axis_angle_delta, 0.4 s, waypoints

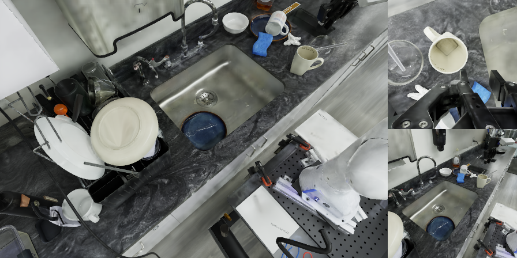R 399 -299 260, 6 5 -100, 31 95 7, 34. Camera 156 494 774, 36 -28 -89, -62 -79 0

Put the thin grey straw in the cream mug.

position: 3.4 16.4 3.1; rotation: 0.19 -0.28 0.94 12.6; gripper: 3.4
